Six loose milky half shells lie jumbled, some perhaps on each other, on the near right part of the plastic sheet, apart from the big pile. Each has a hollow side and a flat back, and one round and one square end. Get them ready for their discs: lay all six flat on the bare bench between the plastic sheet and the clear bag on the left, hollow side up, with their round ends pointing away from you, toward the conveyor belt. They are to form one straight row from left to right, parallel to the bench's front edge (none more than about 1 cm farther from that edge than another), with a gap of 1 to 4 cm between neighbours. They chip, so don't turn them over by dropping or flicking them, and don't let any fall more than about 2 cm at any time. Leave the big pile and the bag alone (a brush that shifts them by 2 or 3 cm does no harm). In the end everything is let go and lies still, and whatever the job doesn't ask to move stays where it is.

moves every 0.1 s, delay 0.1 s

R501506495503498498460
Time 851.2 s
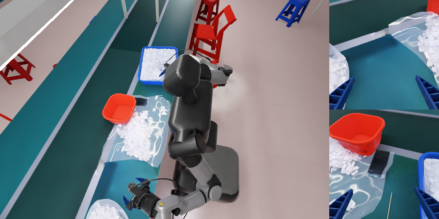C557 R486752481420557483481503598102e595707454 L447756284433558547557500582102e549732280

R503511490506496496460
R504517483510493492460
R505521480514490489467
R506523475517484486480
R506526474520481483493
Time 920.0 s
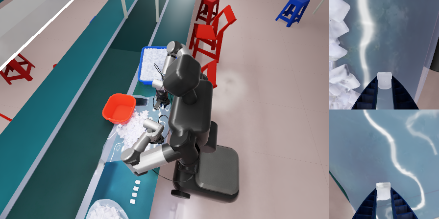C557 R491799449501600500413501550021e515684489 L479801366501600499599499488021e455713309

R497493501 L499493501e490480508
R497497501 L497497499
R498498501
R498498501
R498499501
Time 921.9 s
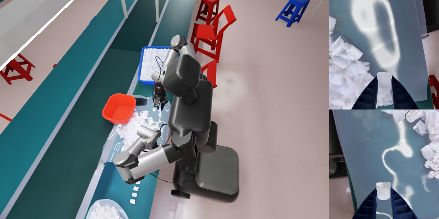C557 R484785432495594466404505528021e522675492 L470795349501600500584499446021e452694295

R485487475479490511500 L481500462500532500500e517491459
R488492485486495508500e510510503 L491501479500516500500
R489493486487495508500e509515502 L489501479500516500500
R493495487489495507500 L493500486500515500500
R492496484487495508500 L487500477499515501500e513497479
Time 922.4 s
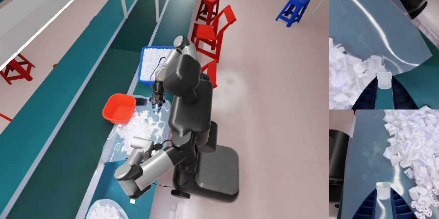C557 R477778420488577438401494511021e527679493 L464795335501600500551500414021e458688281

R493496486489496507500 L492500486500514500500e512502482
R491496482485496508500 L489501478500515500500
R487491471479492514500 L485500472501526500500
R484492468477493517500 L481501463499525501500
R484492467477495517500 L482502467499522501500e517494481
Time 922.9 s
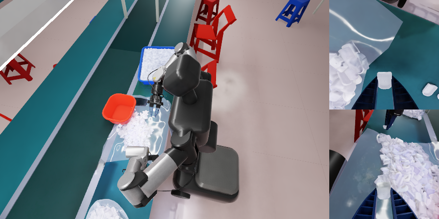C557 R471773408484551416404474502021e528693491 L458795323501600500513500401021e464684272

R483492466478497516500 L484504469500519501500e517499482
R483492466480498515500 L488508473500514500500
R483491467482499515500e499553469 L489511477499511500500
R485492471485500512500e498543470 L493514484499507500500
R487493475488501508500 L496516489500503500500
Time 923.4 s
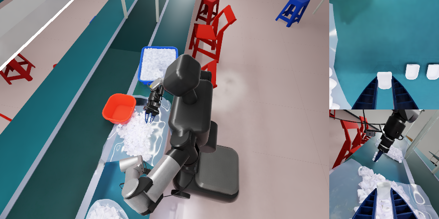C557 R463767390481512402415448510021e528719480 L451799310500600500482500402021e470683266

R490496481493500505500 L499515495e502513499
R493497486495500504500 L501512497e502513499
R496498493498500502500 L501507500
R499500498 L499502500
hold
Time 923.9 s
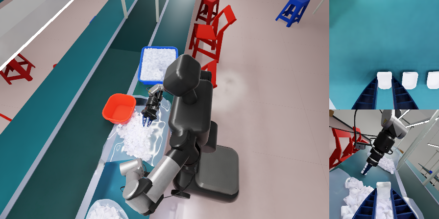C557 R460765383481500402420443516021e526728473 L451804308500600500480500402021e470687266

hold
hold
hold
hold
hold
L500500500500500500514
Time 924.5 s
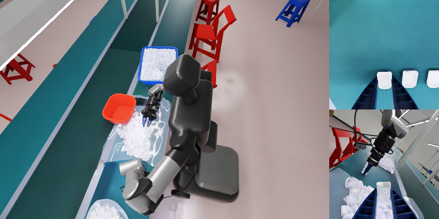C557 R460765383481500402420443516021e526728473 L450804308500600500480500402021e470687266

L501499500500500500510
L501493500
L500487500500499500500
L499481504503494499500
L499479507507490499500
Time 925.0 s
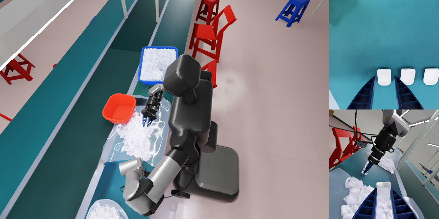C557 R460765383481500402420443516021e526728473 L451801308501600501483501402031e472685265

L499477513510485498500
L500476517512480496500
L500476523514476494500
L501478525515473491500
L502481526516471488500
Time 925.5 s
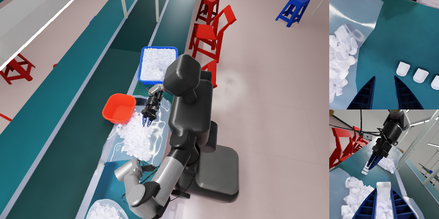C557 R460765383481500402420443516021e526728473 L452789317506597523519522404031e477678260

L501484525516470487500
L501486525516471484500e508507494
L502487524516472482500e507510495
L503488524515473479500
L503489525515475477500
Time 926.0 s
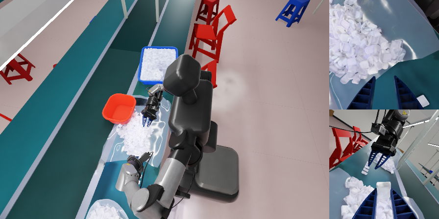C557 R460765383481500402420443516021e526728473 L453780331512582556572531438031e481680258

L503489525515477475500
L504489524514478474500
L504489525514480472500
L505489526514481471500
L504490527513483470500
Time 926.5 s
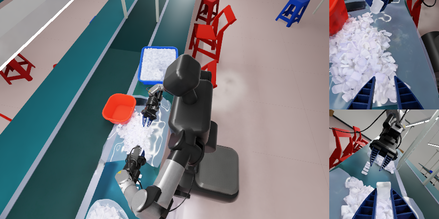C557 R460765383481500402420443516021e526728473 L455773345517555582598499480031e480689259

L505489528513486468500
L505489530513489468500e499535509
L505490531513490468500e501537511
L505491531512492469500
L506492532511495471500
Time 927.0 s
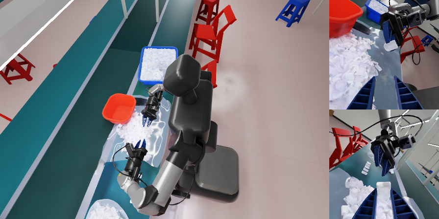C557 R460765383481500402420443516021e526728473 L457767361519522596583445496031e479705264

L507496529509497477500
L507498526507499481500
L506500520505500486500
L504500515503500491500
L502500507501500496500
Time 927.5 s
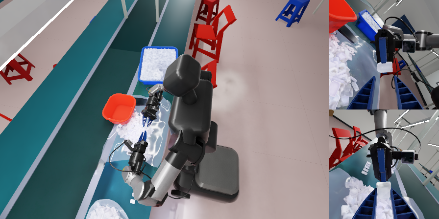C557 R460765383481500402420443516021e526728473 L460765375519501598558420489031e477717272

L501500502
hold
hold
L501501506499501500513
L502501512497503500513
